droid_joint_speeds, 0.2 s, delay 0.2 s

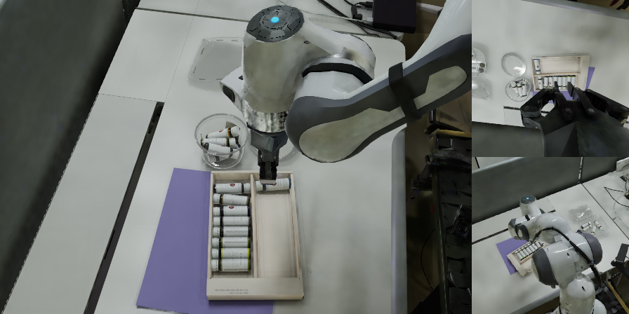R joints -9 8 2 -129 -1 136 -12, 525 -65 211, -3 -3 -100, -11 99 -2, 25. Camera 498 471 996, 9 -58 -81, -99 -16 0

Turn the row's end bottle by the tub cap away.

[-0.14, 0.61, -0.03, 0.43, 0.03, 0.18, -0.26, 0.70]
